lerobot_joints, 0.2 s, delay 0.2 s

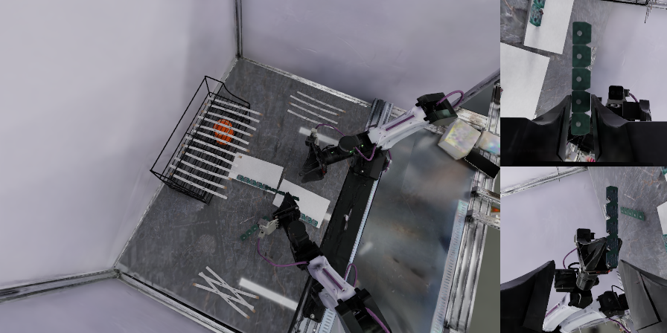R joints 42 63 16 34 1 100, 236 -46 180, 73 64 -22, -28 -2 -96, 80. L joints -36 75 20 32 7 -86, 256 48 126, 66 -64 -39, 28 -28 92, 23. Camera 305 291 1142, 12 -28 -95, -91 -42 1
{"right_j1.pos": 42.3, "right_j2.pos": 62.6, "right_j3.pos": 15.7, "right_j4.pos": 33.8, "right_j5.pos": 1.5, "right_j6.pos": 99.8, "right_grip.pos": 99, "left_j1.pos": -36.4, "left_j2.pos": 74.6, "left_j3.pos": 19.7, "left_j4.pos": 31.7, "left_j5.pos": 6.8, "left_j6.pos": -86.1, "left_grip.pos": 28}

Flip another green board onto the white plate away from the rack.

{"right_j1.pos": 42.2, "right_j2.pos": 62.7, "right_j3.pos": 15.9, "right_j4.pos": 33.9, "right_j5.pos": 1.2, "right_j6.pos": 99.7, "right_grip.pos": 100, "left_j1.pos": -40.9, "left_j2.pos": 75.8, "left_j3.pos": 20.1, "left_j4.pos": 41.6, "left_j5.pos": 0.5, "left_j6.pos": -96.4, "left_grip.pos": 0}
